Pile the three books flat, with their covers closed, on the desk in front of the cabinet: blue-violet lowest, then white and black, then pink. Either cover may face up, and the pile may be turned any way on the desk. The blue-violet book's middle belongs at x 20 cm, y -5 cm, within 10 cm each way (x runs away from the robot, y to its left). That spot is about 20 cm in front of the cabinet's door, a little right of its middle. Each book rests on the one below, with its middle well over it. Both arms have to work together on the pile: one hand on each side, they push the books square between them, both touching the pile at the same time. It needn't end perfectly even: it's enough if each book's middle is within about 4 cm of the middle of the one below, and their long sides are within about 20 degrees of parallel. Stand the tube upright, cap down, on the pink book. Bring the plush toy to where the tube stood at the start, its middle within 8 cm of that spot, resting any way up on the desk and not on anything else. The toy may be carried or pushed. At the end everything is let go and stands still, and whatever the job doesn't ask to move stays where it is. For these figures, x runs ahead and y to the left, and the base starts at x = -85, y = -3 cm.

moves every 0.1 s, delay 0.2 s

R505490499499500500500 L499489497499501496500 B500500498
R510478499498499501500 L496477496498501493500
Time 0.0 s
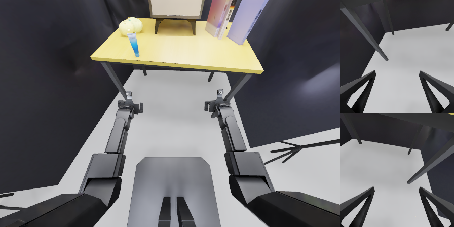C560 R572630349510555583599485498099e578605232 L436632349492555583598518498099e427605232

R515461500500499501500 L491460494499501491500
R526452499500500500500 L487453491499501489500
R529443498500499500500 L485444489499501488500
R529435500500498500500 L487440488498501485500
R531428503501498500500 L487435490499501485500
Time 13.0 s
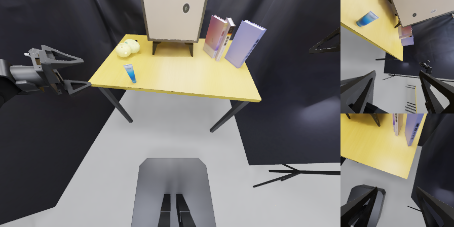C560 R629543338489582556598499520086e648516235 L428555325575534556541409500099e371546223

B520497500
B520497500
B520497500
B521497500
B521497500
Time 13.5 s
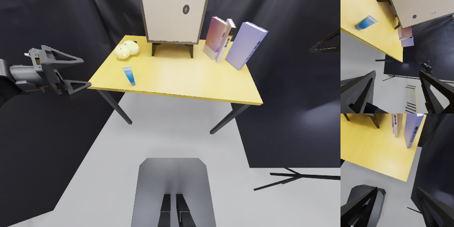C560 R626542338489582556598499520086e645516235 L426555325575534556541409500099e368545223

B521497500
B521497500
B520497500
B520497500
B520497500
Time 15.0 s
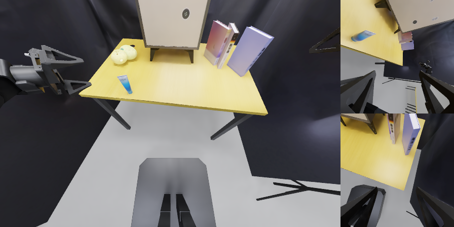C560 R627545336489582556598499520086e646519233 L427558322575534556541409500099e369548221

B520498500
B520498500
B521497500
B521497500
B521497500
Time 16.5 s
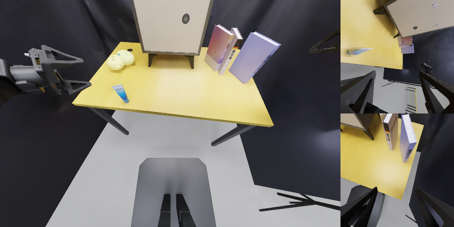C560 R626541341489582556598499521086e646515238 L425554327575534557541409500099e368544225

B521497500
B520497500
B520497500
B520497500
B520497500
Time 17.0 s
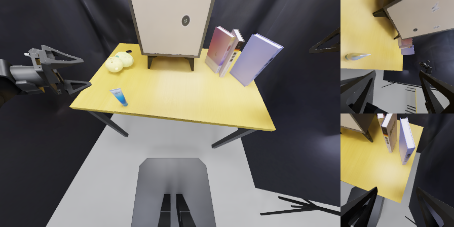C560 R626541339489582556598499520086e645515235 L426554325575534556541409500099e368544223

B520497500
B520497500
B520497500
B520497500
B521497500
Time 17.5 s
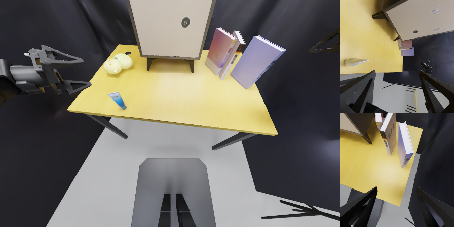C561 R628545341488582556598499522086e648519238 L427558325575534557541409500099e371548223

B521497500
B521497500
B521497500
B520497500
B520497500
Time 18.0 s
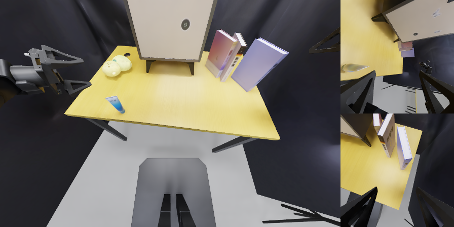C560 R624544338489582556598499520086e643517235 L424556326576534556541409500099e365547224

B520497500
B520498500
B520498500
B520497500
B520497500
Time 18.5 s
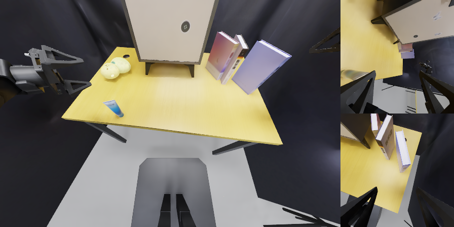C560 R628543337489582556598499520086e647516234 L427555324576534556541409500099e370546222

B520497500
B521497500
B521497500
B521497500
B521497500
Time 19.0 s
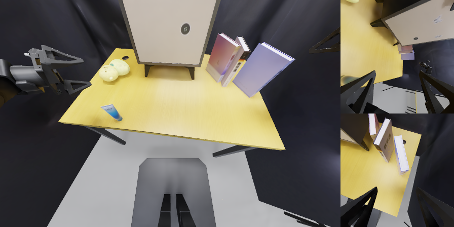C560 R627544339489582556598499521086e647518236 L427557325575534557541409500099e369547224

B520497500
B520497500
B520497500
B520497500
B520497500
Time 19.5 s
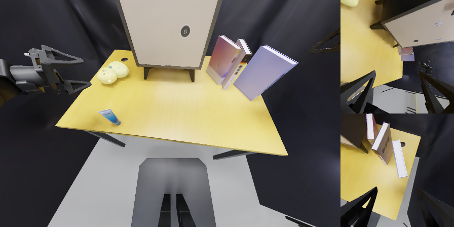C560 R625547338489582556598499520086e643521235 L424560326576534556541409500099e366550224

B520497500
B520497500
B521497500
B521497500
B521497500
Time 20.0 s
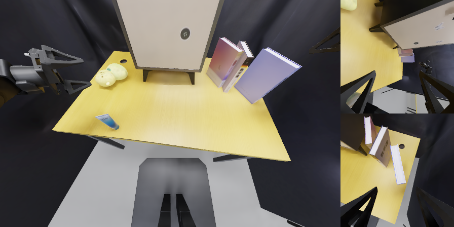C560 R629544339488582556598499521086e650517236 L429556324575534557541409500099e372547221

B520497500
B520497500
B515498500
B510498500
B506499500
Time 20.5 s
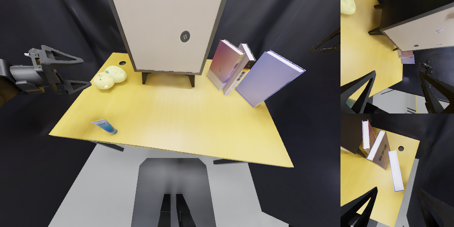C560 R628544337489582556598499520086e646518233 L427557325576534556541409500099e369548223

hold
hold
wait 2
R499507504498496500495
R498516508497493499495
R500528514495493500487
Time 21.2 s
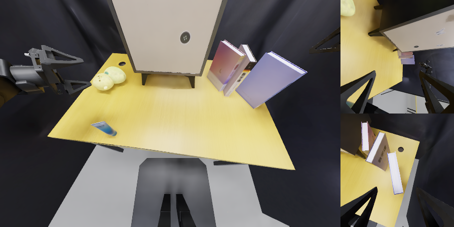C560 R626541336487583555597499526082e646515236 L426552322575534557541409500099e369543220

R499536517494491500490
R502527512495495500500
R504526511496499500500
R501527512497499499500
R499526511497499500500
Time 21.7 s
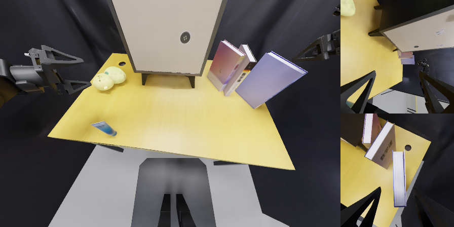C560 R624551342481586548593499538070e645518242 L426552322575534557541409500099e369543220

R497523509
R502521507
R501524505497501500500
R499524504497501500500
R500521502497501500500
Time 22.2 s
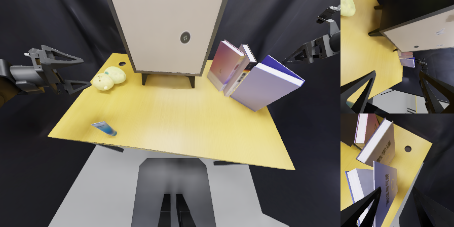C560 R623556347480585549592499539070e644521246 L426552322575534557541409500099e369543220

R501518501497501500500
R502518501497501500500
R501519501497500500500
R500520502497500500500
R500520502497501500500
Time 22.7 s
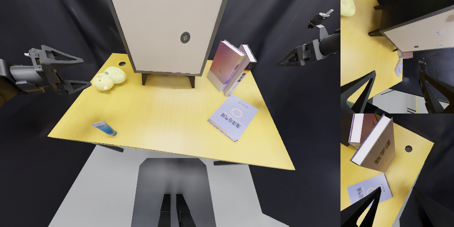C560 R622560349480585549592499539070e643522248 L426552322575534557541409500099e369543220

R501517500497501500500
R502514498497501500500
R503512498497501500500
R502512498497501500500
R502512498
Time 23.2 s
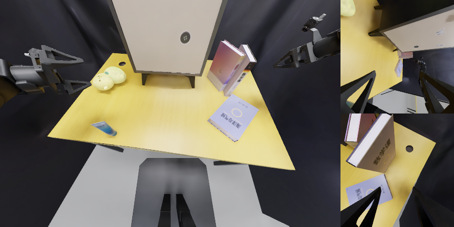C560 R621562350480585549592499539070e643523249 L426552322575534557541409500099e369543220

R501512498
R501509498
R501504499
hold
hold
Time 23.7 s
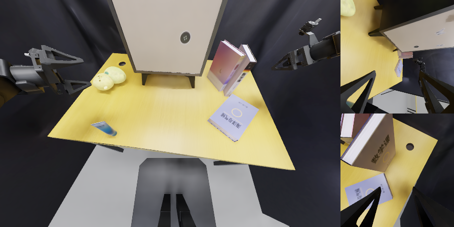C560 R622564349480586547592500539070e643524250 L426552322575534557541409500099e369543220

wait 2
R501503498500494498500
R502506496499489496500
R505508495499487496500
R505506496500484495500
R507505497500484495505
R506504498500484495505
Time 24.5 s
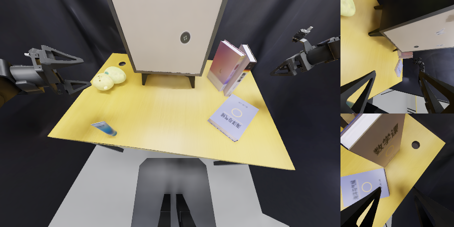C560 R622570346477589539581495558070e642525251 L426552322575534557541409500099e369543220

R506499501501483495505
R505497502501483495500
R505498502501484495500
R503499502501484496500
R503499502501484496500
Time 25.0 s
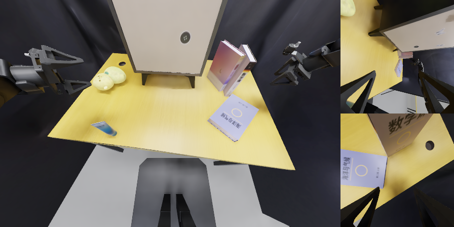C560 R624577342475593528555490583076e640526256 L426552322575534557541409500099e369543220

R502498503501484496500
R501497504502484496506
R500494506503484497506
R497495506503483498505
R498494504502482495500
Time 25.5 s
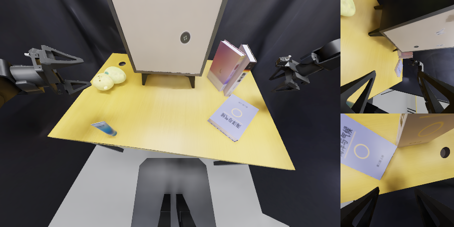C560 R626585339476596516522490597082e636526264 L426552322575534557541409500099e369543220

R494492502502479494500
R493496501502479493500
R494499498500479493500
R500500497500480493500e497471507
R502500497500481493500
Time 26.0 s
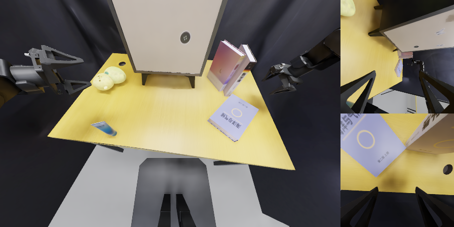C560 R623589340480598508487489599083e634518270 L426552322575534557541409500099e369543220

R503501496500481492500
R498504497500481494500
R496504498500481494500
R495505500500481494500
R495505501500481494500
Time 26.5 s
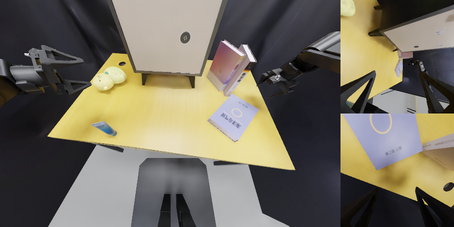C560 R625594338490600502457494590083e632512273 L426552322575534557541409500099e369543220

R492511503500481495500
R489515505501482496500
R491521503500488497500
R493523500499494499500
R496520497
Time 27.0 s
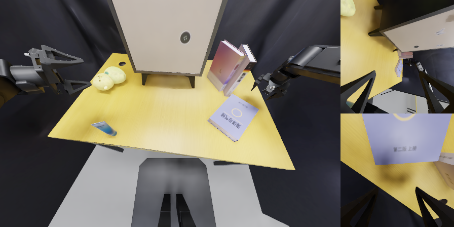C560 R622603340499600501431498573083e629514277 L426552322575534557541409500099e369543220

R502516498
R503512501
R500513500
R498511500
R498508501
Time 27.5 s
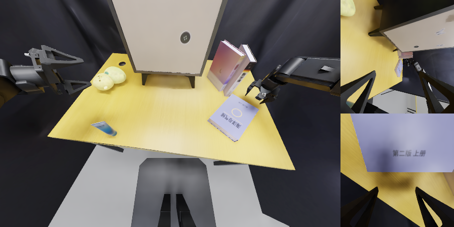C560 R623611338501600499430501572083e627518279 L426552322575534557541409500099e369543220

R499506502
R499505501
R498505502
R497505501
R497504501
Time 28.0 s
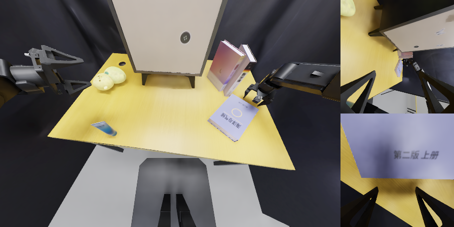C560 R624616338502600499430502571083e626520280 L426552322575534557541409500099e369543220

R497501501
R497498502
R496498502
R496498502
R498498501
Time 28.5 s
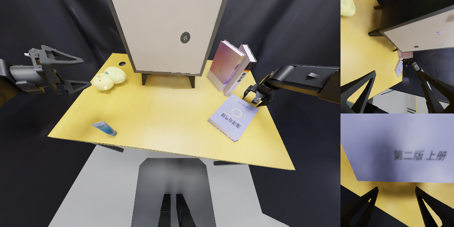C560 R623617338501600499430501571083e626521281 L426552322575534557541409500099e369543220

hold
hold
hold
R497499499
R494499497
R490499494
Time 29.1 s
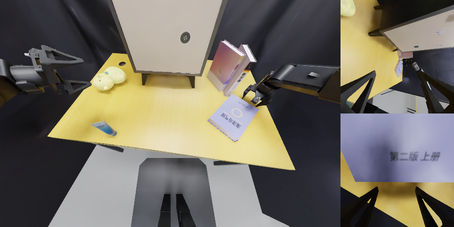C560 R623617339501600500431501572083e626521281 L426552322575534557541409500099e369543220

R486499492500500501500
R487500490500501501500
R491500487500501501500
R497500484499503501500
R500499482499504501500
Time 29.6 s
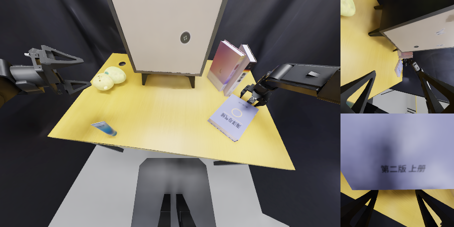C560 R617617337501600501432500574083e627522280 L426552322575534557541409500099e369543220

R499500482499503500500
R497502480498503501500
R495503479498503501500
R495504478498503501500
R494504477498503502500
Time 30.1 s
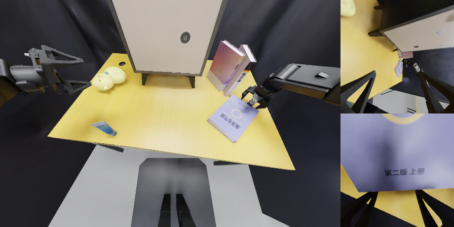C560 R618615333502600503439499579083e630522275 L426552322575534557541409500099e369543220

R494505476497503502500
R492506472497504501500
R490506471497504501500
R488507468496504502500
R488506470497504502500
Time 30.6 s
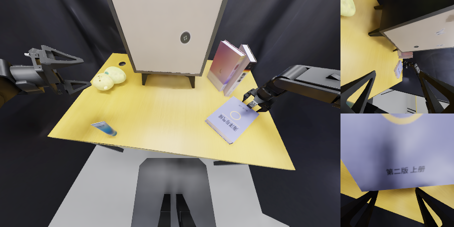C560 R616615325502600503448498585083e634523269 L426552322575534557541409500099e369543220

R487504471498504502500
R487504470497505501500
R484505468497505502500
R482505468498505502500
R482504467498506502500
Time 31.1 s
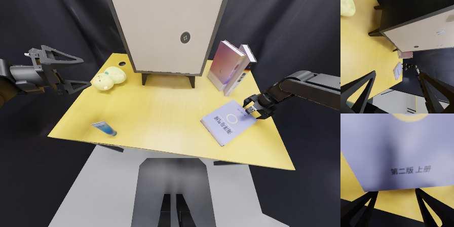C560 R612616316502600503459498591083e637526262 L426552322575534557541409500099e369543220

R481503467497506501500
R480502469498506501500
R478501471499507501500
R476502469498507502500
R475502469498506502500
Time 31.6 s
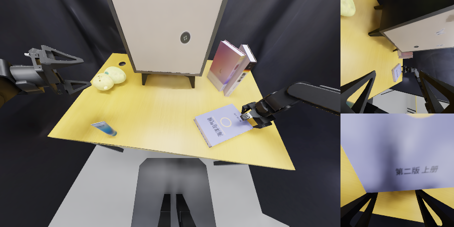C560 R605616305502600503475498597083e640528255 L426552322575534557541409500099e369543220

R474502471497505501500
R470504470497504501500
R500500500500500500500 B500500500
R500500500500500500500
R512498512504505494500
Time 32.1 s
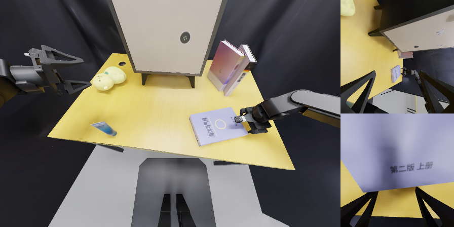C560 R595616296497600500485499599083e641528252 L426552322575534557541409500099e369543220

R500499500
R500497502
R500497502
R500497503
R497498502500498500500
R494500501499497501500
R491500502499496502500
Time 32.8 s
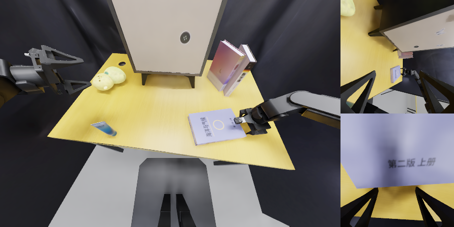C560 R599617298504600503489497599083e641529252 L426552322575534557541409500099e369543220

R490500502499497502500
R491498503
R490497503
R486497501501501501500
R483497501
